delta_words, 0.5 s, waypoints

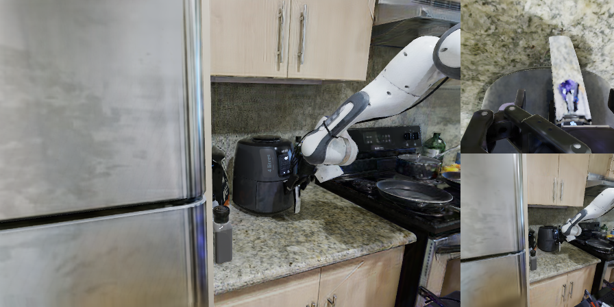R 271 371 931, -24 91 32, -80 0 -60, 88. Camera 497, 0 22 98, 100 0 0

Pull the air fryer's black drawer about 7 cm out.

R right 1 tipaway 0 close 40
